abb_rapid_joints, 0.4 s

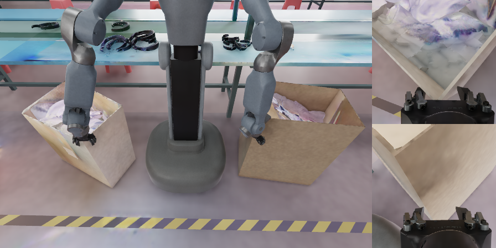R joints -121 78 24 54 74 35 -17, -246 -408 -293, 39 -37 -84, -79 -60 -10, 63. L joints 126 -72 -44 -49 -29 -25 12, -315 535 -265, 25 30 -92, 24 -94 -24, 61. Camera -964 -7 554, 71 0 -71, 1 -100 0
T_ROB_R: MoveAbsJ [-121.1,78.3,24.3,53.7,74.5,34.6,-16.9], vmax, fine, tool0;
T_ROB_R: g_MoveTo 62.9;
T_ROB_L: MoveAbsJ [125.5,-72.4,-43.9,-49.5,-28.7,-25.2,12.2], vmax, fine, tool0;
T_ROB_L: g_MoveTo 61.5;

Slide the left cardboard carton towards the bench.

T_ROB_R: MoveAbsJ [-120.3,78.2,24.4,49.0,74.4,36.0,-19.0], vmax, fine, tool0;
T_ROB_R: g_MoveTo 103.2;
T_ROB_L: MoveAbsJ [126.4,-71.8,-45.1,-53.0,-30.2,-24.4,12.8], vmax, fine, tool0;
T_ROB_L: g_MoveTo 60.4;
